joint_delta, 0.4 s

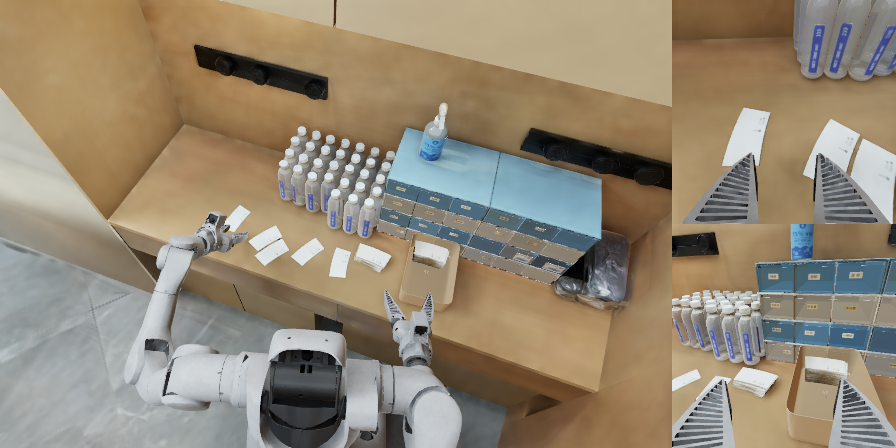R joints -128 4 8 -163 6 -16 6, 338 -255 202, 93 1 -36, 0 -100 -3, 119. L joints 49 38 -7 -112 -22 67 -25, 596 328 76, 66 -23 -72, -33 -94 -1, 67. Camera -166 -39 1351, 54 1 -84, 6 -100 3

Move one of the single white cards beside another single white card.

L309558660730523423415501
